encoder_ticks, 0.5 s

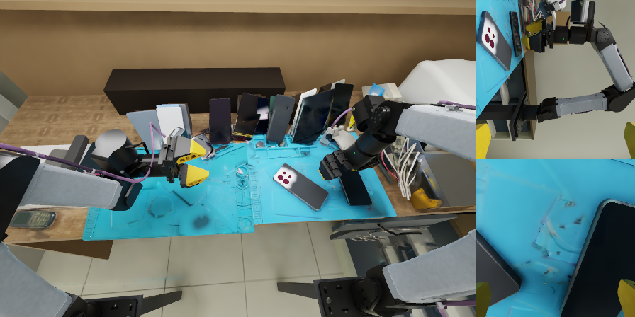R joints -6 100 67 -54 -1 -20, 311 -342 60, 4 1 -100, 25 -97 0, 88. L joints -16 110 37 73 74 -91, 299 57 155, -1 -100 0, 2 0 100, 92. Camera 55 2 565, 53 -7 -85, -7 -100 4
1979,3184,2805,1432,2039,1815,88,1863,3298,2469,2873,2889,1016,92

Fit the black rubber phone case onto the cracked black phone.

2209,3131,2759,1535,1961,1696,93,1863,3298,2469,2873,2889,1017,93
